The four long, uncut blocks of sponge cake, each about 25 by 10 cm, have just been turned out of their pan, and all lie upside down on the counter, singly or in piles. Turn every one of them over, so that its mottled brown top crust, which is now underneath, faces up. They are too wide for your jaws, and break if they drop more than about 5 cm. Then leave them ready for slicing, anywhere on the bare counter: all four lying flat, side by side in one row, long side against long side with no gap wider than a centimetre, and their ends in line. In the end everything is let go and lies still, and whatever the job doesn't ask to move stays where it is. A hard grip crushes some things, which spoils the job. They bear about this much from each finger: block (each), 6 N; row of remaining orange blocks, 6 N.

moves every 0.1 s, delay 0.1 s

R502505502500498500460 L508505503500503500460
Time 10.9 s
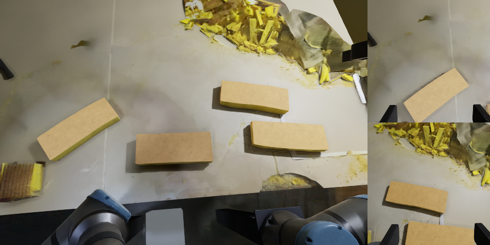C569 R594583318496588547600500507087 L402584303496589546600500508088

R503510503501495500460 L517510507501506499460
R508522507501489501460 L539522515501515499460
R510531509502484502460 L554529521502521498460
R514538512502481502460 L567537525502526498460
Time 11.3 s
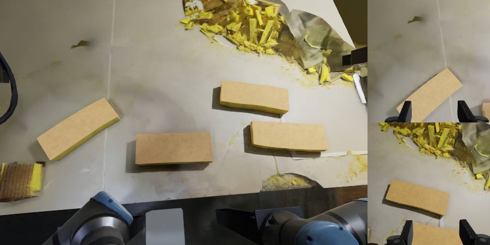C569 R595588320492588547599501516053 L411589307502588547600499496052

R513540512502480502460 L567538526502526497460
R514540513501480502466 L569539526502526498467
R514540512502480502480 L569539527502526498481
R514540512502480502492 L570540526502526498493
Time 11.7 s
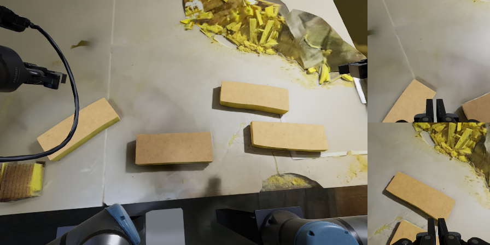C569 R600602324477586545591503540004 L435603316520587545593497464004

R514541512502480502500 L570540526502527497500
R514541513502480502500 L570539525502527497500
R514540512502480502500 L570539526502526497500
R514540512502480501500 L570540526502526498500
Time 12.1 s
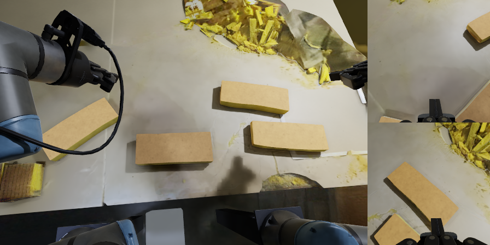C569 R605617328464584540578504562000 L461617325537585538576496435000

R514540512502480501500 L570540525502526498500
R515539513503480502500 L569539525502527498500
R515539512502480502500 L569538525502527497500
R515540512502480502500 L569539526502527497500
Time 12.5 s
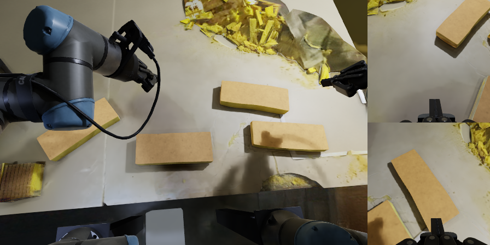C569 R610631333453582532559503580000 L486632335550583525550496413000

R514540512502480502500 L569539526503526498500
R514540512502480502500 L569540526503526498500
R514539512502480502500 L569539525502526498500
R514539511502480502500 L567538524502526497500
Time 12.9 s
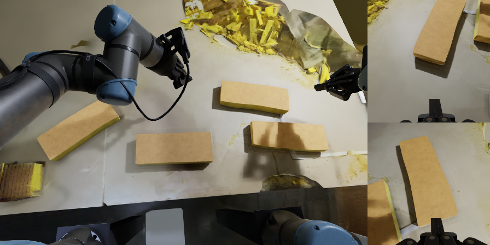C569 R615646337444581521537502593000 L511646344558581509518498402000

R514538511502481502500 L565537523502525498500
R511528509501486501500 L549529517501519498500
R508519506501490501500 L534519512500513499500
R504509503500496501500 L515509505500506499500
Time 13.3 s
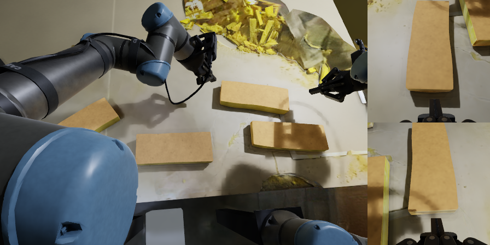C569 R619658341440579510516500599000 L532658352561579494490500401000

R502505501 L507504502
hold
hold
hold
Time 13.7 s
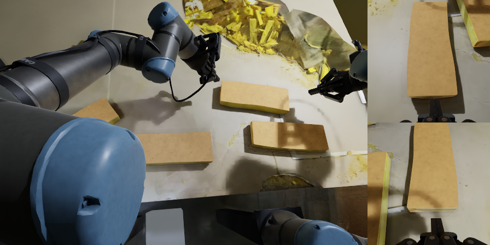C569 R620660341439579508514500599000 L535659353561579492486500401000

R496507496500500495500 L501509496500500505500
R492515493499500491500 L502517493501500509500
R483530486498500483500 L504533487502500517500
R480540483497501479500 L504542485503501521500
R482543485498501483500 L505547487502501517500
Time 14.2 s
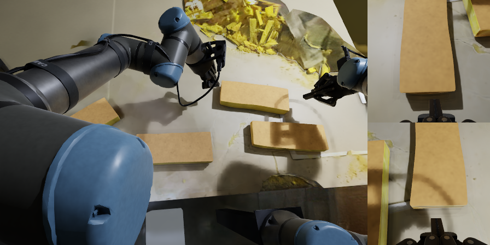C569 R617667338450587507514500599000 L536667350549587493486500401000

R489540492499501491500 L504542493502501509500
R493531498 L509531497
R493524499 L513523497
R492512500 L517512497
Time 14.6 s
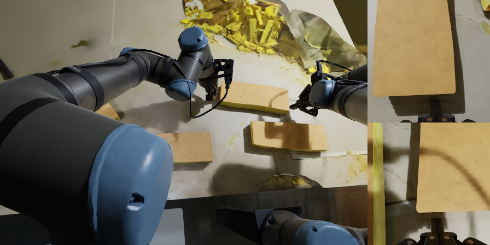C569 R612680335461592506515500599000 L538681347539592495485501401000

R491506500 L518506498
R493501500 L514501499
R495500500 L508501500
R497500500 L502500500
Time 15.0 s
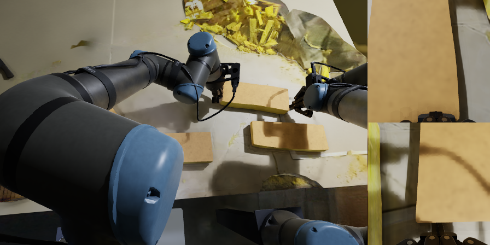C569 R610682335461592506515500599000 L544683346539592494485500401000

R498500500
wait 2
R498500500 L501500500
R498500500 L502500500
R498494501 L502495501
R499489501 L502489501
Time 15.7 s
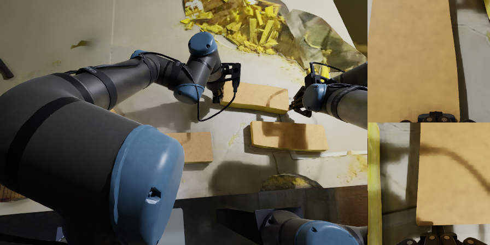C569 R609683335461592506515500599000 L544683346539592495485501401000

R500475505 L501476504
R500467508 L502465507
R502458516 L503457516
R502457522 L504455522
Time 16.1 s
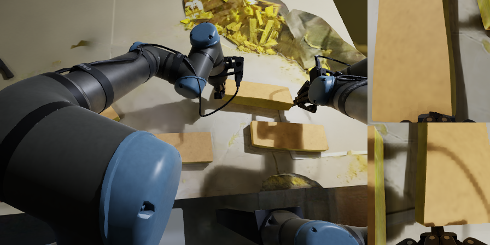C569 R610674337461592506515500599000 L544675347538592494485500401000

R502465524 L504464524
R502476520 L504474520
R500490511 L502488511
R500496505 L501495504
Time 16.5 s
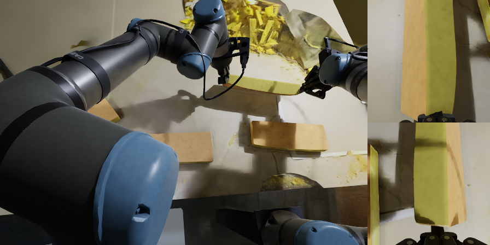C569 R611663344461592506515500599000 L546663355538592495485501401000

hold
hold
hold
hold
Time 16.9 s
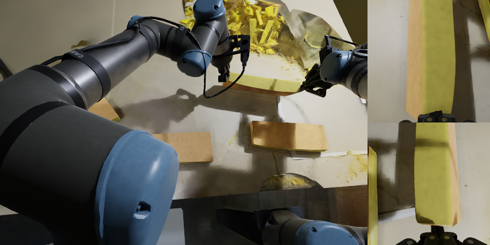C569 R611662345461592506515500599000 L546663355538592495485501401000

hold
hold
hold
R494499501499499500500 L495499500499499500500
R488499502498499500500 L489499500498499500500
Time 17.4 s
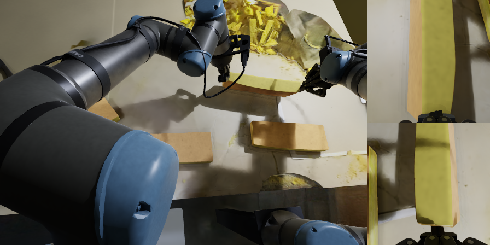C569 R611662345461592506515500599000 L546663355538592495485500401000

R470498505494498500500 L470498499494498500500
R456497506492497500500 L456497499492497500500
R438497509489496500500 L438497499489496500500
R431498509488495501500 L432498498488495500500
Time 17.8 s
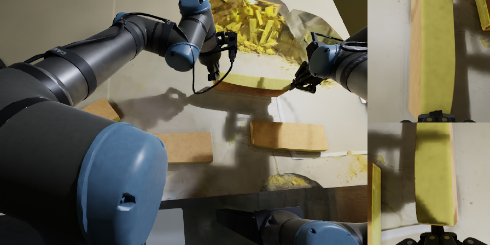C569 R599661347461592498512507599000 L534663355538592488488492401000

R426499511486495501500 L426498498487495500500
R426499510486495501500 L426498498487495500500
R425499510486495500500 L426498498487496500500
R425499510487495500500 L426498498486495500500
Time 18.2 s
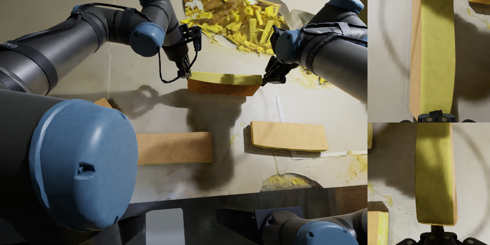C569 R573661350461590480506524597000 L507663354539589476494476403000

R424500510486495501500 L426497499487495500500
R425500510486496501500 L426498499487495500500
R425501510486495501500 L426499498487495500500
R425501510487495500500 L426499499486495500500
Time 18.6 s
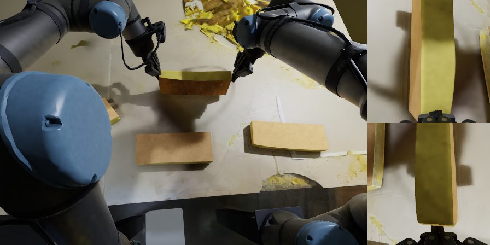C569 R546661354462584462500541591000 L480663354540584463500460408000

R431504514488495501500 L432501504487495500500
R437506519489496500500 L438504510489496500500
R457510532493498501500 L459509526493498500500
R473512543496499500500 L474511539496499500500
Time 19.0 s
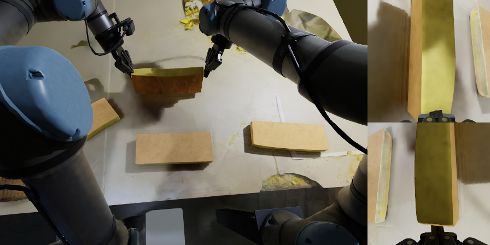C569 R522662360465578448495554584000 L456663356542578453505446416000

R489513551 L490512551500500500500
R493512553501500500500 L494511552
R496514552505500501500 L497514552505500500500
R496517550509500501500 L498517550508499500500
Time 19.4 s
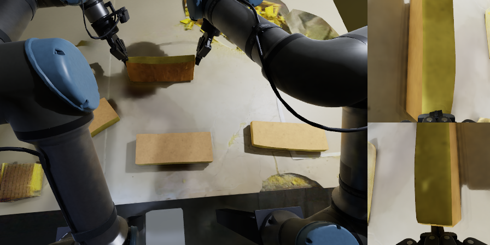C569 R516666378465577447494554584000 L451668374542578453506446416000

R496524544512500501500 L498524543512499501500
R496528539514500501500 L499528539514500501500
R497528531513500501500 L500528531513500501500
R498526526512500501500 L500525527512500500500
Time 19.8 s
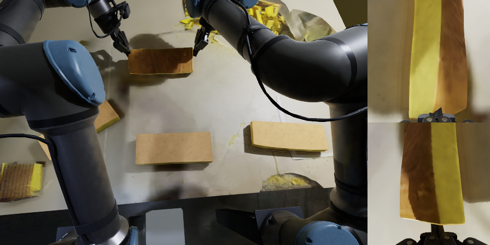C569 R515675394464584460493541591000 L449676390541584465507459409000

R498518520508500501500 L501517520508500500500
R499513516505500500500 L501512515506500500500
R499506510 L501506509
R500504506 L501504505
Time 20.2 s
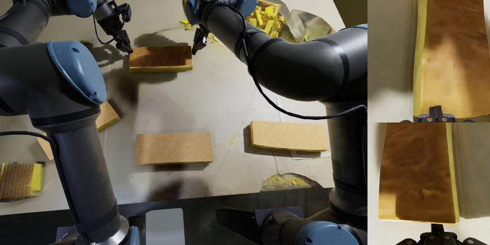C569 R515681401463587468493532595000 L449682397541588474507469405000

R499502502 L501502501
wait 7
R502500500 L499500500
R504499500 L497499499
R509487500501500501500 L491487498
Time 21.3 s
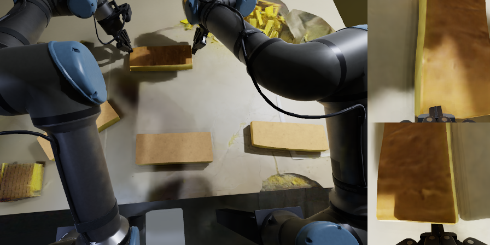C569 R515681402464588468493531595000 L449682398541588475507470405000

R512475500 L485475497
R502466492501498502500 L477465483502498500500
R489466484501496502500 L472464470503495499500
R470474471503493504500 L464473449505492498500
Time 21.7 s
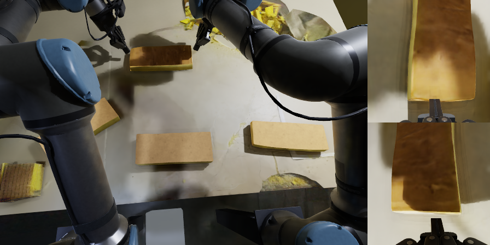C569 R517673401463587469492530595000 L444674394541588476508470405000

R460483464503491506500 L460481440507490498500
R453491460504490507500 L457490430507489498500
R453492461503490507500 L457490430507488498500
R452493460504490506500 L457492430507489498500
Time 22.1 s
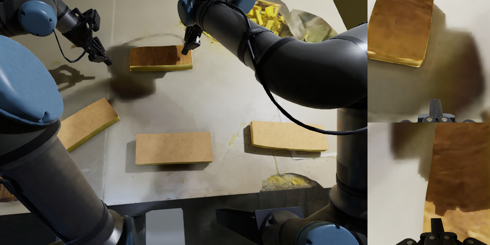C569 R503667388460586468479526594000 L429668372546588488520477405000

R452492460504490506500 L457491430508489498500
R452492459504490506500 L457492430508489498500
R453492460503490507500 L457492430507488497500
R452493460503490507500 L457492430507488498500
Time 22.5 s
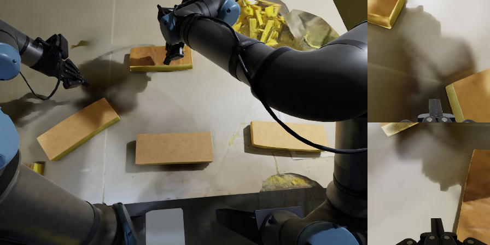C569 R485665373457584467466519592000 L414666346549587503533485407000

R452493460504490507500 L456492431507489498500
R452493460504490506500 L457492430508489498500
R453493460504490506500 L457493430507489498500
R453493460503490506500 L457492430507488498500
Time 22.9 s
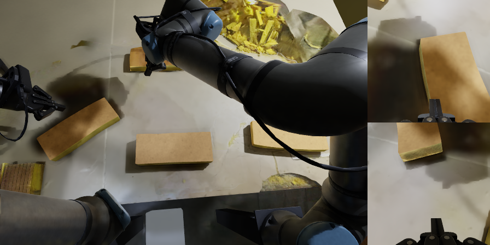C569 R467663359455582465453512587000 L398663321550585518545492411000

R453493459503490507500 L457493430507489498500
R454493461503491506500 L458493432507489498500
R455493462504491506500 L460493434507490498500
R466495472503493504500 L470495450505492498500
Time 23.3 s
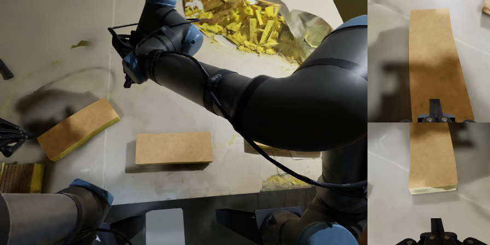C569 R450661345453580462442504581000 L382661295549581532557498418000

R477496480502495504500 L480496465504494499500
R490498492 L492499485
R496499496 L496499493
hold
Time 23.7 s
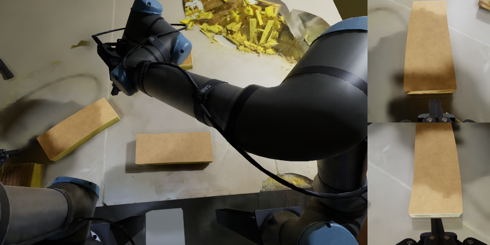C569 R442659338452579461437500578000 L375659284547579539563501422000

hold
R500508496503500496500 L505510499496500504500
R501518492507500492500 L510520499493500508500
R501535485512500486500 L519538499488500514500
R502546482514500483500 L522548499486500517500
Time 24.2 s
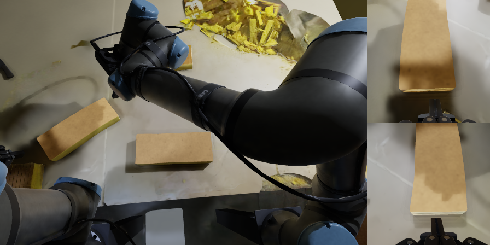C569 R442664336457584466437500578000 L377664284542584534563500422000

R499547485510500487500 L520547502490500512500
R498542491505500493500 L514539505495500506500
R495529494 L510527507
R493518493 L512519508
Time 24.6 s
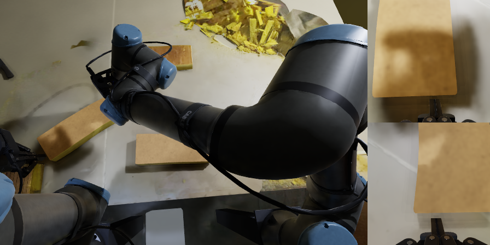C569 R442679331469592476437500578000 L383680285530592525563500422000

R493507495 L508510506
R495504496 L506505504
R498501499 L502502501
R498501499 L502501501
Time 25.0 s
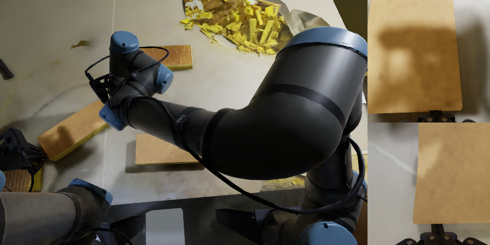C569 R440682330470592476437500578000 L386684287530592524563500422000

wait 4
R499495500 L501494500
R499490500 L500489501
R497476502 L498476503
R495465505 L495467506
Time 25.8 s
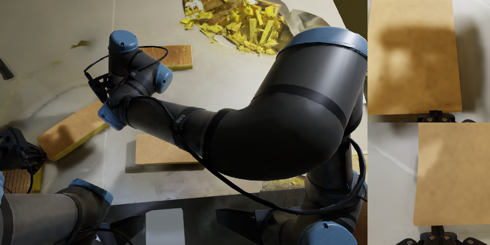C569 R440680330470592476437501578000 L386681287530592524563500422000

R489457512 L491459512
R486456517 L487458518
R484465518 L486467519
R487477515 L488476517
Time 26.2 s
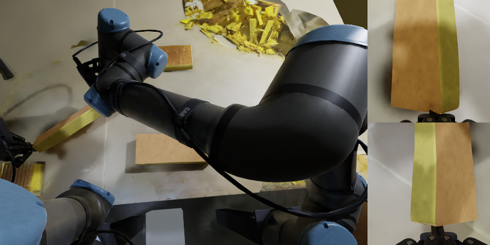C569 R436666334470592476437500578000 L382668291530592524563500422000

R493491509 L494490509
R497496504 L498495504
hold
hold
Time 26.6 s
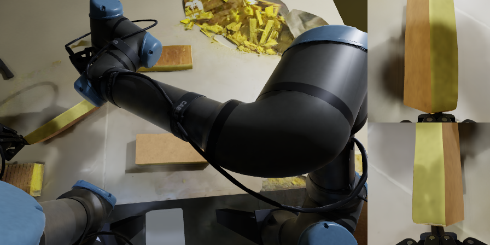C569 R434662337470592476437500578000 L380663294530592524563500422000

hold
R506501500499501500500 L505499503499501499500
R511500500498502500500 L509498505498502499500
R531500501494506498500 L524496513495506498500
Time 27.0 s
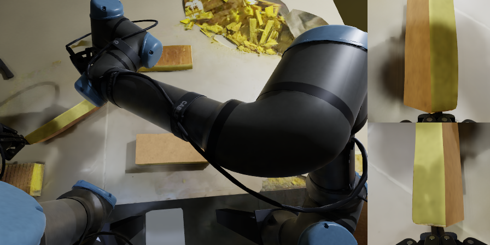C569 R435662337470592475438501578000 L381663295531592524562499422000

R546498502492509497500 L535495518492509497500
R565499502488512496500 L550495526489512495500
R571499501488513496500 L554496528487513495500
R576500501486514495500 L560497531487514494500
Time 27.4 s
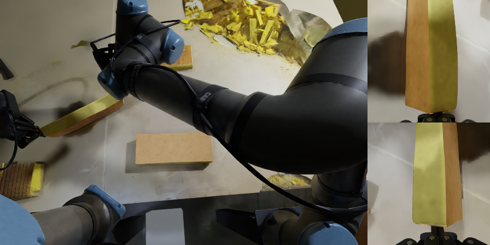C569 R453663338471590469447512584000 L394662302536593510552488416000

R575500501487514495500 L560498531486514495500
R574499501486515495500 L561499532487514494500
R574498501487515495500 L562500533486514495500
R573496500486515495500 L563501533487514494500
